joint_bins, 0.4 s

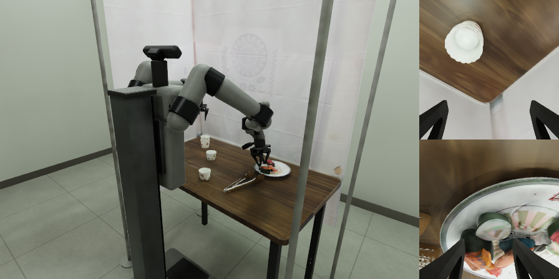R joints -49 34 -67 -88 -28 52 -76, 472 -195 50, -5 -22 -97, 100 -8 -3, 45. L joints -52 48 -37 -74 -36 -46 -78, 530 308 192, 11 7 -99, -58 82 0, 78. Camera -627 -767 625, 72 61 -34, 65 -76 0

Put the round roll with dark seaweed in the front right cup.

136 126 131 136 126 123 135 125 128 128 128 128 128 128 128 224
